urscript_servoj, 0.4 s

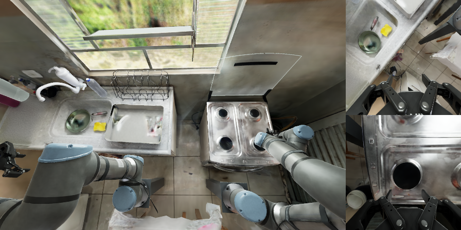R joints -113 -107 -133 -30 90 -113, 334 -584 67, 0 0 -100, 100 0 0, 87. L joints -2 -96 -91 -83 90 138, 149 829 383, -1 0 -100, -77 -64 0, 88. Camera 145 -1 1083, 37 9 -93, 3 -100 -8
servoj([-1.9678, -1.8749, -2.3255, -0.5169, 1.5653, -1.9701]) # right
rq_move(1) # right
servoj([-0.0317, -1.6784, -1.5797, -1.4557, 1.5730, 2.4088]) # left
rq_move(0) # left

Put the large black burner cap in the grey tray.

servoj([-1.9659, -1.9244, -2.3354, -0.4560, 1.5656, -1.9684]) # right
rq_move(0) # right
